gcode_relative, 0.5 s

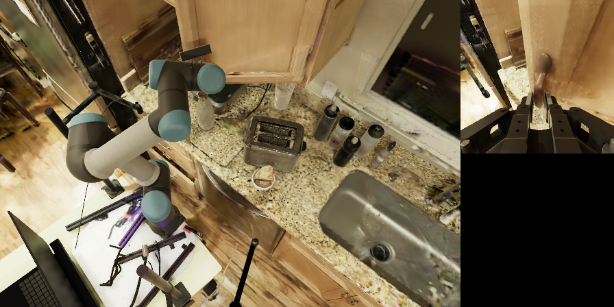R 376 85 608, 35 66 -66, 89 -46 1, 14. Camera -110 -497 1435, 35 30 -89, 65 -76 0

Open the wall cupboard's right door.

G91 G1 X-18.8 Y-23.3 Z0.0 A0.1 B0.2 C4.4 S0.0
